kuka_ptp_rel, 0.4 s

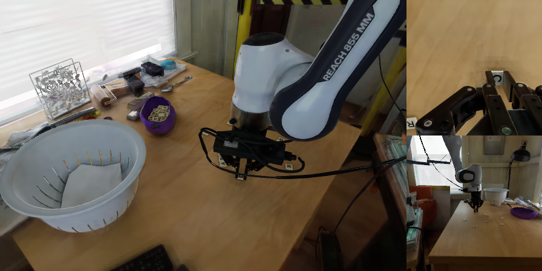R joints 10 23 -8 -139 8 162 86, 485 14 25, 0 0 -100, 100 1 0, 17. Camera 471 475 521, 19 -75 -64, -97 -26 1

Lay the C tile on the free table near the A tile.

PTP_REL {A1 -0.04, A2 0.02, A3 -0.02, A4 0.07, A5 0.00, A6 -0.07, A7 -0.07}
GRIP(6.2)
